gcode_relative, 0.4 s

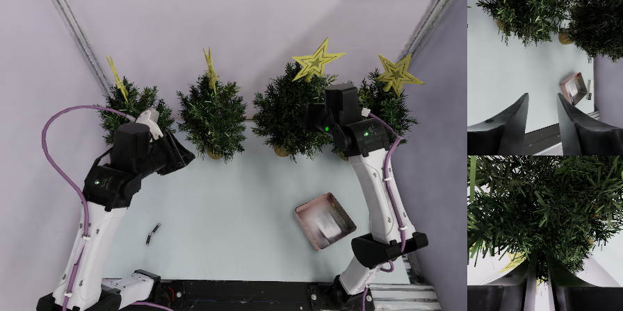R 440 -144 415, 81 13 -57, -58 4 -81, 12. L 299 176 386, 76 -36 -54, 0 -83 55, 37. Camera -82 33 980, 55 2 -84, 2 -100 -1

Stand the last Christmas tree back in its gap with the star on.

T1 G91 G1 X36.1 Y2.9 Z-9.4 A-0.1 B0.1 C-0.5 S0.0
T2 G91 G1 X0.0 Y0.0 Z0.0 A0.0 B0.0 C0.0 S37.1
